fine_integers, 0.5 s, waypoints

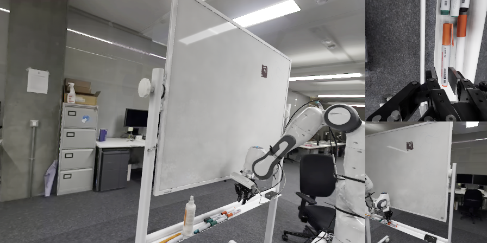R 475 64 87, 15 2 -99, 99 4 15, 22. Camera -123 1055 577, 78 -63 -5, -62 -78 12
47459,6359,8737,21077,21871,1774,2184

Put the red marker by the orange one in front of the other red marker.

46393,6230,9244,21355,21729,1481,2259
